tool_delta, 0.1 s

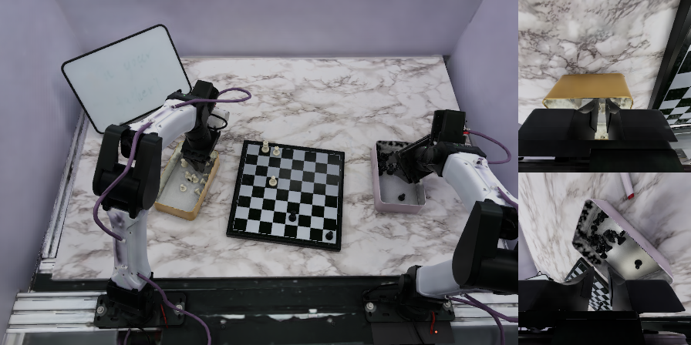R 355 872 502, -1 86 51, 47 45 -76, 30. L -152 931 534, 5 99 12, 94 -1 -35, 13. Camera 953, 1 88 48, 100 -1 0

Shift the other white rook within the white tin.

R497500503500498500501 L499501504500500500487
